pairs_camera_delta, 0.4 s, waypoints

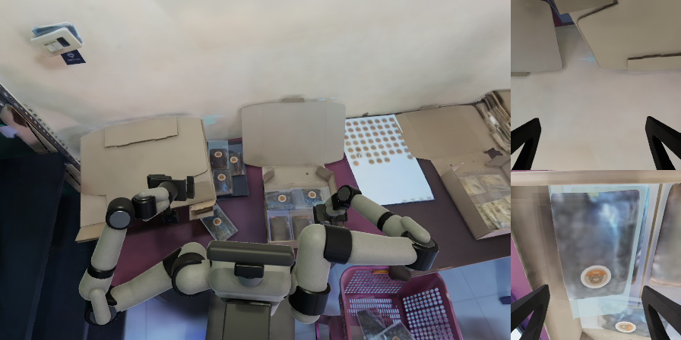R 297 196 1246, 16 43 89, -99 10 13, 78. L -243 26 972, 8 -36 93, -100 -4 6, 89. Camera 1263, 1 -52 -86

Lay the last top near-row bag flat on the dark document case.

R: position x=+8 y=+33 z=+34 rotation rx=+3.1 ry=-0.7 rz=-0.1 grip=+1 | L: grip=+1
